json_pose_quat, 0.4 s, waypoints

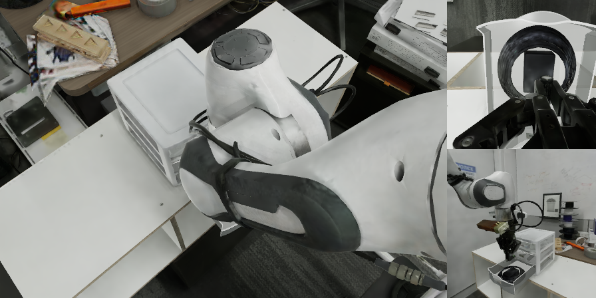R 528 -72 110, -1 -1 -100, 0 100 -1, 13. Camera 315 141 786, 35 -30 -89, -65 -76 0
{"arm": {"position": [0.528, -0.072, 0.110], "rotation": [0.003, 0.001, -1.000, 0.006], "gripper": 0.013}}

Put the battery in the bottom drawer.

{"arm": {"position": [0.527, -0.072, 0.074], "rotation": [0.000, -0.006, -1.000, 0.000], "gripper": 0.000}}
